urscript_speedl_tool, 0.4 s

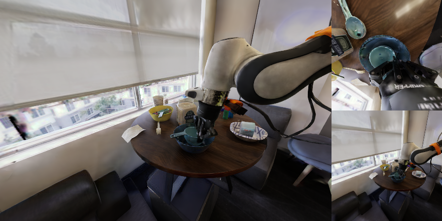R 119 289 372, -15 98 9, 23 12 -97, 4. Camera 348, -3 38 92, 100 7 0

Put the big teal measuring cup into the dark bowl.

speedl(in_tool([0.001, -0.001, 0.000, 0.00, 0.00, 0.00]), a=5)
rq_move(255)
